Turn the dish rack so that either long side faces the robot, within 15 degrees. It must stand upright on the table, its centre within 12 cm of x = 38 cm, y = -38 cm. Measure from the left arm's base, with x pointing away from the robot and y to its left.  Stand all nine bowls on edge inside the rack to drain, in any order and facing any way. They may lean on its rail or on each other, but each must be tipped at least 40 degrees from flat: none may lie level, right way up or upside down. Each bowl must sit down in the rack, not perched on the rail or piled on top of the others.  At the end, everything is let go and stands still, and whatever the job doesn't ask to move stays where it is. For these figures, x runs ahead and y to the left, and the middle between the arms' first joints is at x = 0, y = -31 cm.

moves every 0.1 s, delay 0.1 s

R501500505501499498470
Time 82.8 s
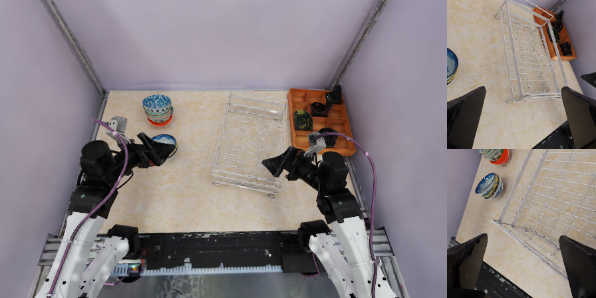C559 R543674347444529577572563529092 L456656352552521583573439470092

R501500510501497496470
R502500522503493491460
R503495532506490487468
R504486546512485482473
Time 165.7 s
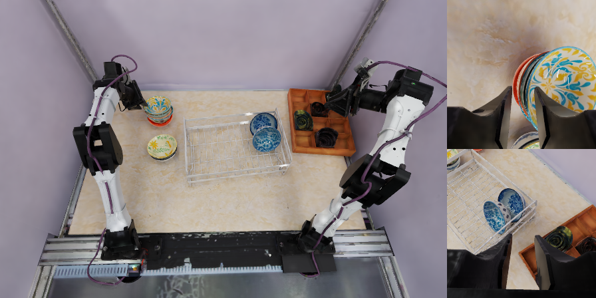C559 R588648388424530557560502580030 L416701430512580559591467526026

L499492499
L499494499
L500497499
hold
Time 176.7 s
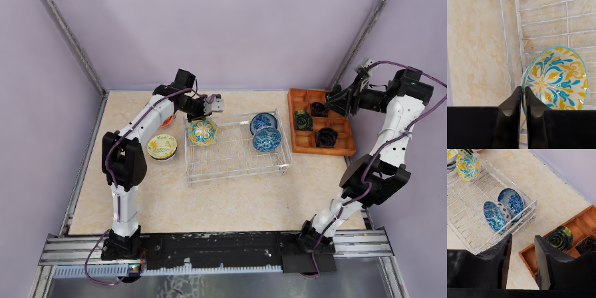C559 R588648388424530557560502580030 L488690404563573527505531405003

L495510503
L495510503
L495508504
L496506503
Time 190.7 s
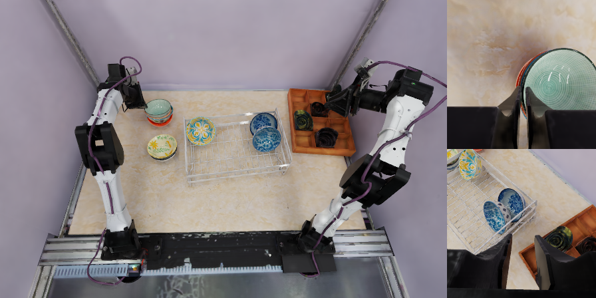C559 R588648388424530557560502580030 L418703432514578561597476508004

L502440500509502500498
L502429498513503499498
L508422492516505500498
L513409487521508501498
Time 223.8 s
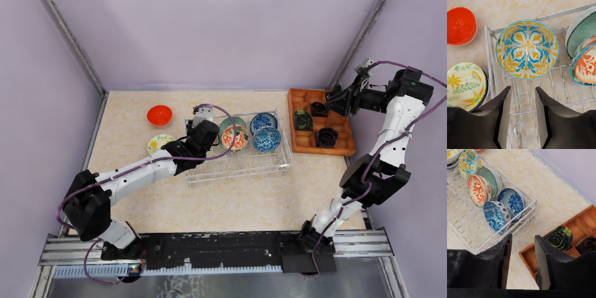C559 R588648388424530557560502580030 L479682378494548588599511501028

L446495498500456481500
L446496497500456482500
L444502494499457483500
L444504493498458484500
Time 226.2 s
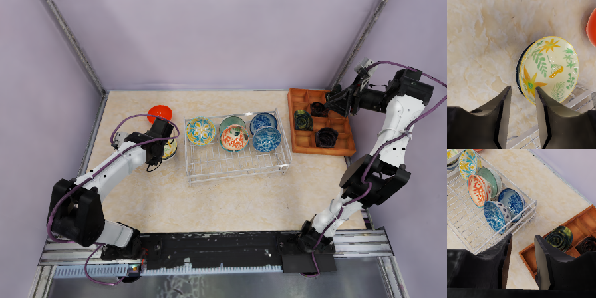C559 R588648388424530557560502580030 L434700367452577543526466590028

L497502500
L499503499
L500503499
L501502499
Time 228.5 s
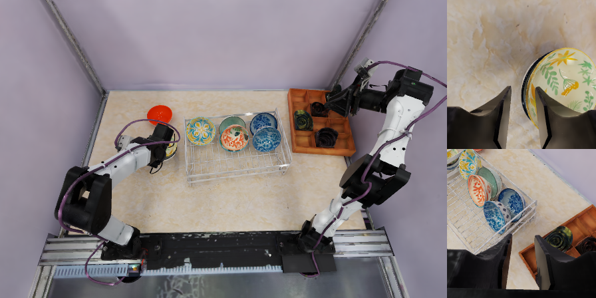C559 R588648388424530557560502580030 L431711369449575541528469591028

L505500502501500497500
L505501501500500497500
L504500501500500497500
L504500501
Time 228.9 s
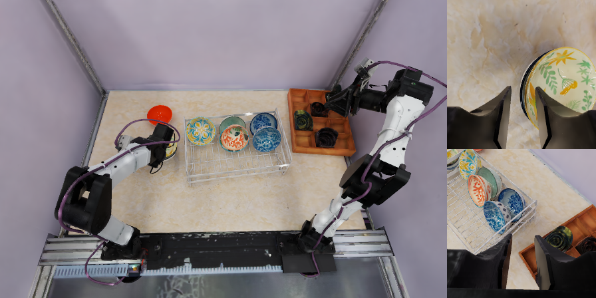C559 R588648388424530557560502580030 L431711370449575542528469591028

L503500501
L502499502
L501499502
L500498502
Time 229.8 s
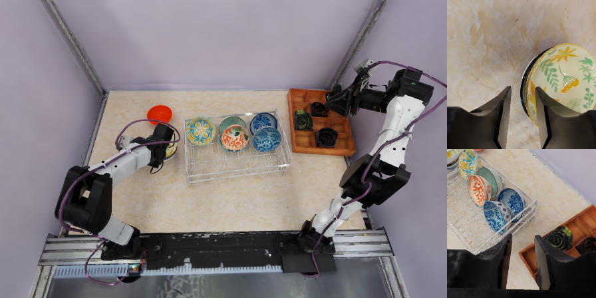C559 R588648388424530557560502580030 L432712369451577541527469591028

L500496502
L500496503
L500497502501500500473
L499498500500500500473
L499500499500500500484
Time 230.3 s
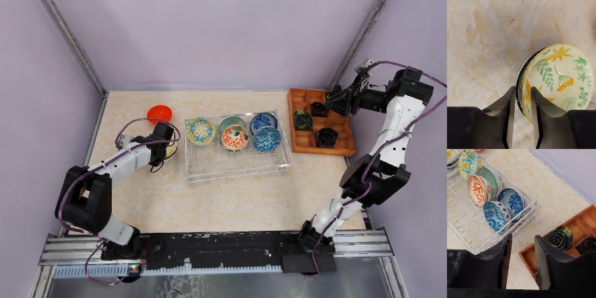C559 R588648388424530557560502580030 L433711371451576542527467591010

hold
L499500498
hold
L499500498
L499501498
L499501499
L499501499
L499501498
hold
hold
L499501498
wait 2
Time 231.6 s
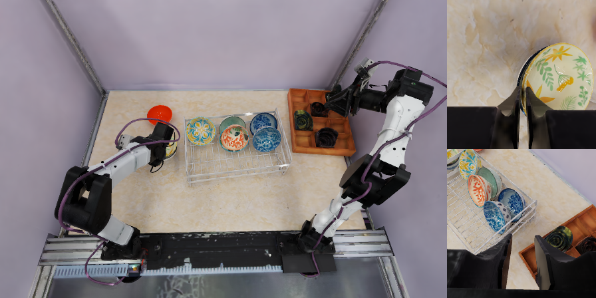C559 R588648388424530557560502580030 L433710371451576543527467590004

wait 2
L499498499
L499495499
L499489499
L499482500
L499470500
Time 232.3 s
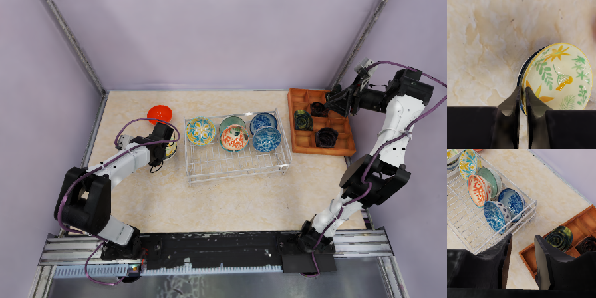C559 R588648388424530557560502580030 L433710370452576543527466590004

L499459501500501501498
L499442503503502501498
L500429505506502501498
L501418504509504501498
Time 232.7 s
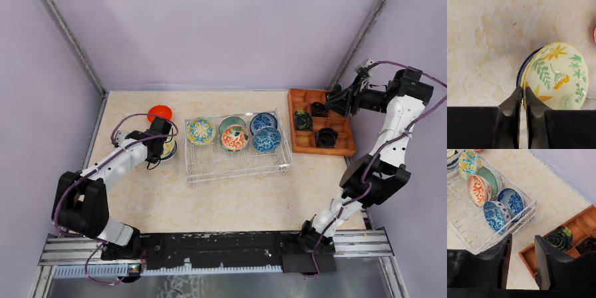C559 R588648388424530557560502580030 L432701369451577541528469591003

L501414502509505502498
L503420499509508506498
L506425498508511509498
L511436499508516513498
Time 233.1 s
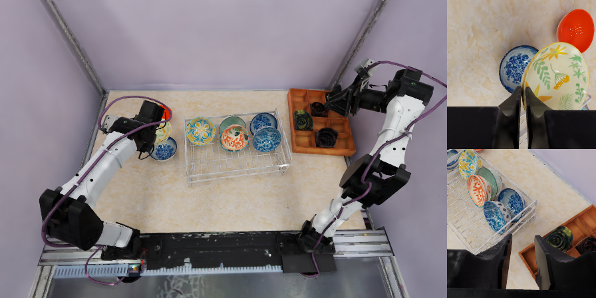C559 R588648388424530557560502580030 L432679370453574549531462587003

L517444500508519516498
L523453503508524519498
L527459506509527522498
L532464510510529523498
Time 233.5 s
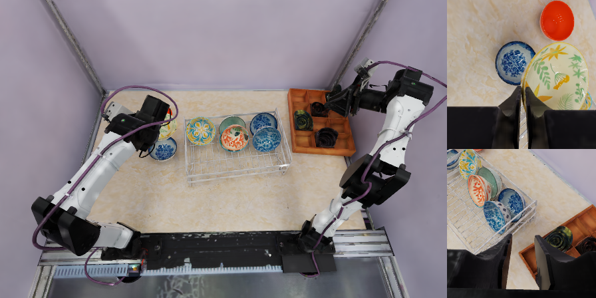C559 R588648388424530557560502580030 L438668369456567559553467578003

L535465515512531523498
L538467517513531523498
L539470516512532524498
L540471516512532524498
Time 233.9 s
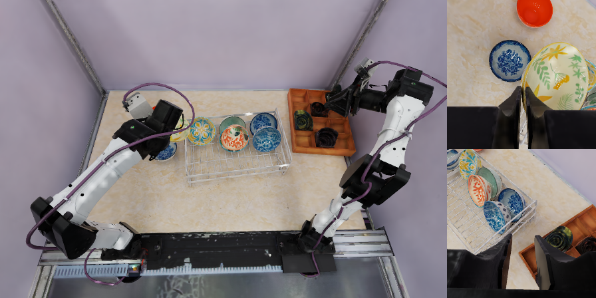C559 R588648388424530557560502580030 L449664370465558574582481554003

L541470516512532523498
L542468516513532522498
L544467515513533521498
L547468515512534521498
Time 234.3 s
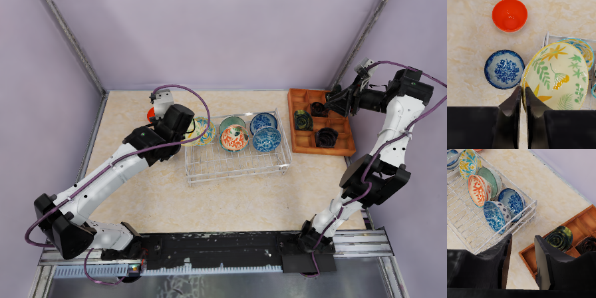C559 R588648388424530557560502580030 L459661372478549584597502524003

L550470514511535520498
L553472513510536520498
L556475513509537520498
L558476513508538520498
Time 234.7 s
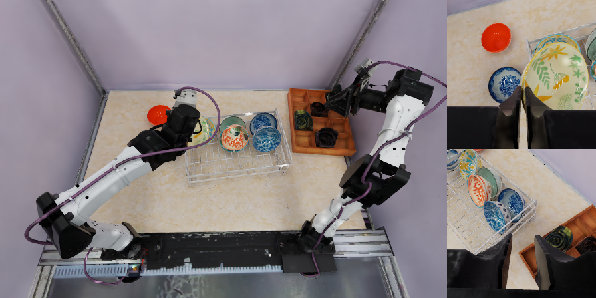C559 R588648388424530557560502580030 L469658374496544590597525492003

L559472513509538519498
L560465513510538518498
L561462512511539516498
L562466510510538516498
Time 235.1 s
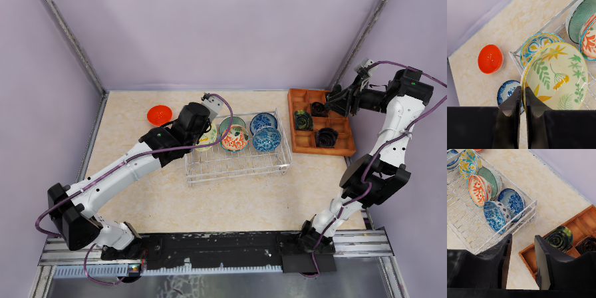C559 R588648388424530557560502580030 L481658376515548586580546461003

L560472507509538516498
L559483504508536516498
L557492501508535515498
L555502498507532513498
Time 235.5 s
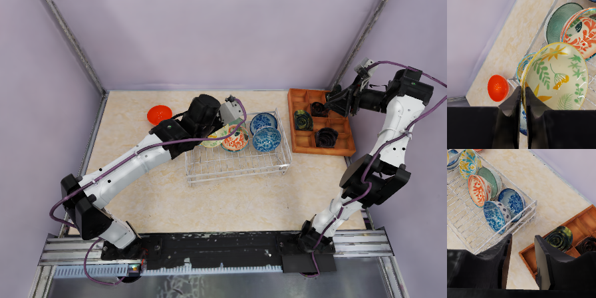C559 R588648388424530557560502580030 L494656378533551579553559440003

L555508497507530512498
L556514496507527509498
L556518496508525506498
L555519497508523503498
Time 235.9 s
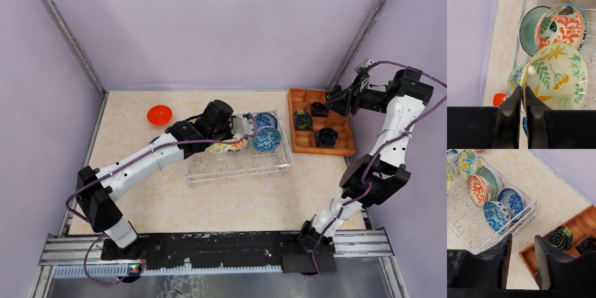C559 R588648388424530557560502580030 L504666376542560568525565428003

L552520497508521502498
L548516499508518500498
L544511500508516499498
L539502500507513497498
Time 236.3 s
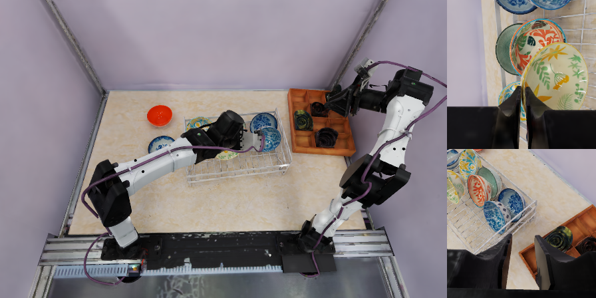C559 R588648388424530557560502580030 L513678374547564561507566425003

L535496501507511496498
L530491502507509494498
L526487502506507493498
L524486502506505493498
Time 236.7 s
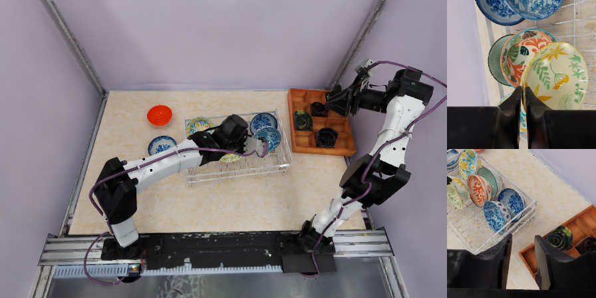C559 R588648388424530557560502580030 L517681374549565558500567426003

L522486502505505493498
L522487502505504493498
L522487502505504493498
L520487502505504493498
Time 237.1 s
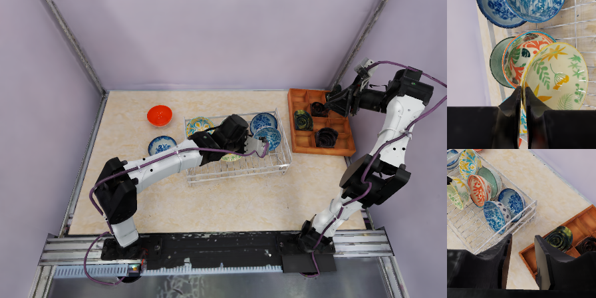C559 R588648388424530557560502580030 L518681374550564558499568426003

L516488502504503494498
L510488503504501495498
L505490503503500497498
L502493503
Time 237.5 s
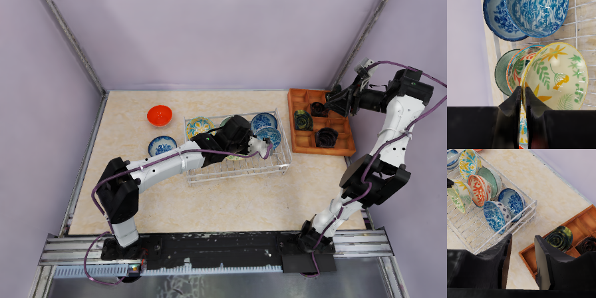C559 R588648388424530557560502580030 L522679374555560558500570428003

L500496502
L500497501
L500497501
L499497501
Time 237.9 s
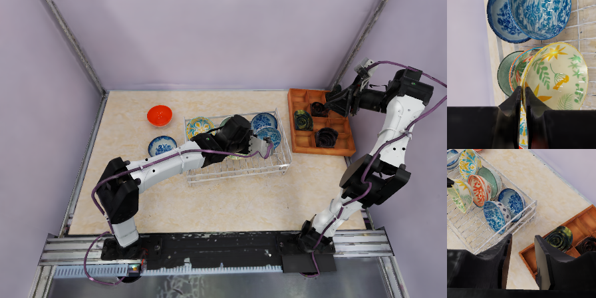C559 R588648388424530557560502580030 L523679374556559559500571429003

L499498501
hold
hold
hold
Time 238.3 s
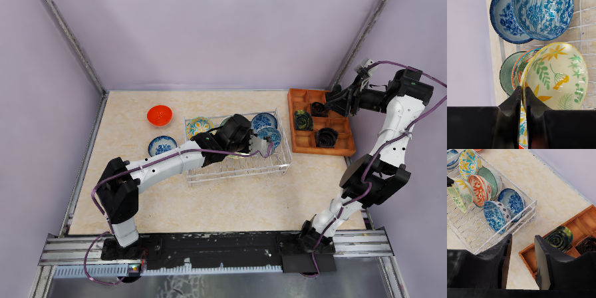C559 R588648388424530557560502580030 L523678374556558559501571430003

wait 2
L499505500497500500498
L498508501495500500498
L498515503491500499498
L496523504487500499498
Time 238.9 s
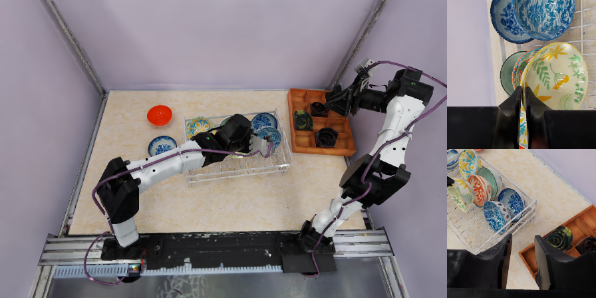C559 R588648388424530557560502580030 L523678374556558559501571430003

L496521503488500499498
L494522504489500499498
L495520503491500499498
L497517503493500498498
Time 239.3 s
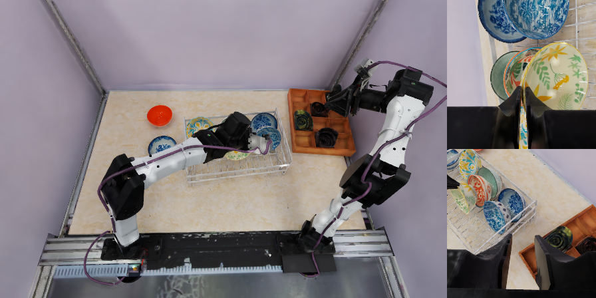C559 R588648388424530557560502580030 L522683376555562555501566425003

L497517503494500498498
L497516504495500498498
L498516504496500498498
L497517504496500498498
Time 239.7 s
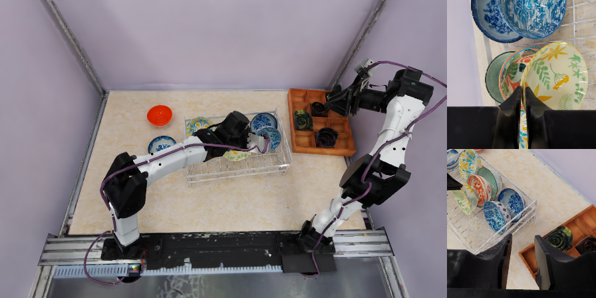C559 R588648388424530557560502580030 L522685378556564553501564423003

L497518504496500499498
L496519503496500499498
L496518502496500499498
L496516500496500499498
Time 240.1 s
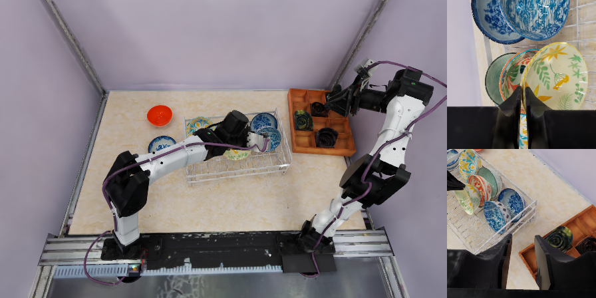C559 R588648388424530557560502580030 L522686379556563553502564423003

L496515499496500500498
L496514498496500500498
L495515498496500500498
L495514498496500500498
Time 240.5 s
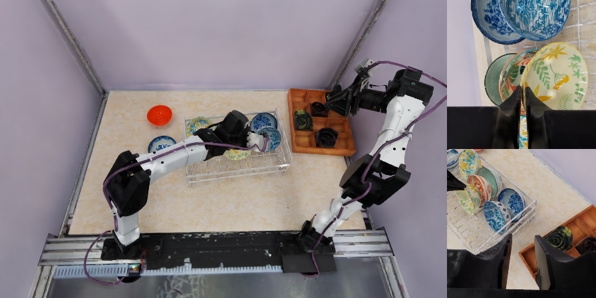C559 R588648388424530557560502580030 L522687379557563553502564423003

L495513498497500500498
L497509499
L496508499
L495507499
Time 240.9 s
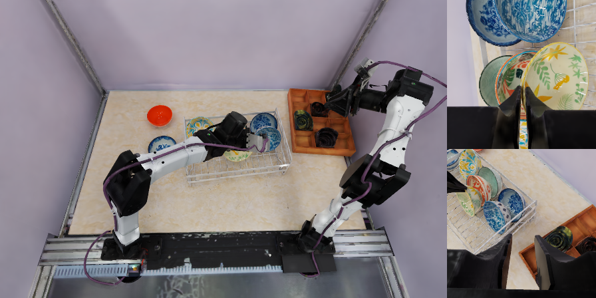C559 R588648388424530557560502580030 L523689379558563552502563422003

L494506500498499502498
L494506500498499502498
L494506499498499503498
L494506499499499503498
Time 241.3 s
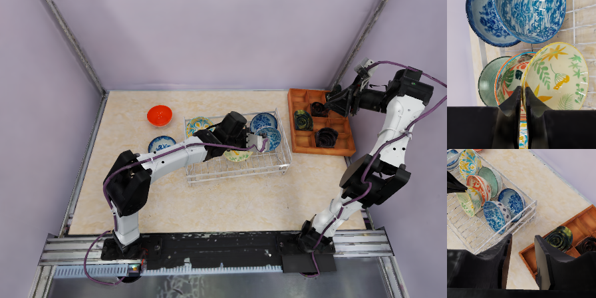C559 R588648388424530557560502580030 L523689379559562551503562422003

L495506498499499503498
L495506498499499503498
L495505498499499503498
L495505498499499503498
L495505498
L495505498
L496505499
L496505499
L496505499
L496505499
L496504499
L496504499
L498503499
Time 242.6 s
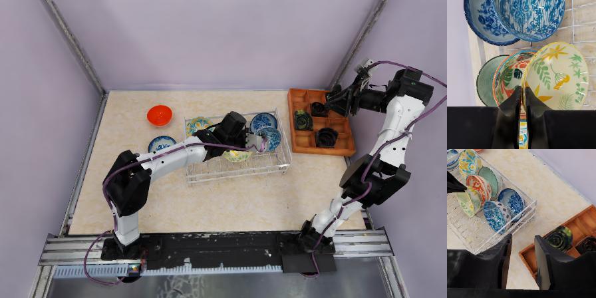C559 R588648388424530557560502580030 L522689379558563551503562421003

L498503500
L498503500
L498503499
L499503499
L499503500
L499502500
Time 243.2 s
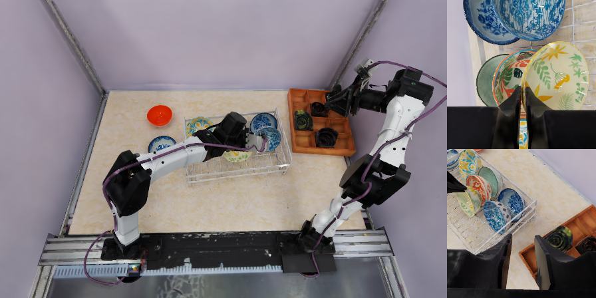C559 R588648388424530557560502580030 L522689379558563552503562421003

L499502500
hold
L500501500500500500524
L500501500500500500524
L502501499499501499520
L516485503503504492500
